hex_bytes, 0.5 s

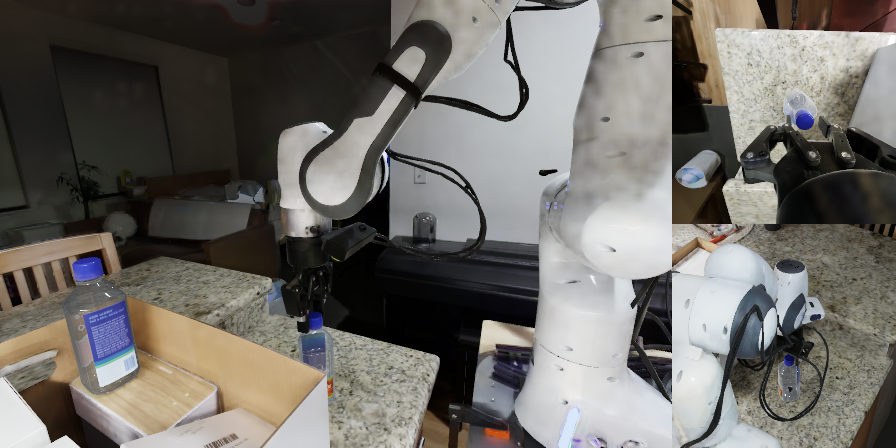R -55 318 551, 1 100 -1, -44 -1 -90, 53. Camera 489, -1 24 97, 100 3 0

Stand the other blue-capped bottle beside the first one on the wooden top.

7EC80E80E7F77FE803FFF
